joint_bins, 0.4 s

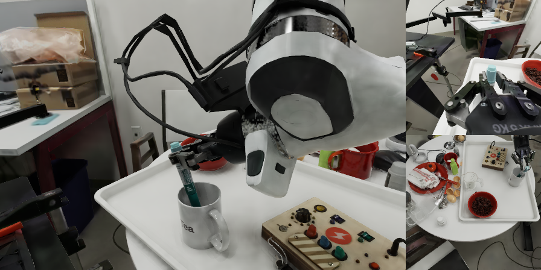R joints -72 52 45 -123 11 116 41, 406 8 173, -24 88 -42, 96 27 1, 22. Camera 159 -364 396, 58 72 -39, 76 -65 -6

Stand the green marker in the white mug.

131 134 123 132 126 131 126 0
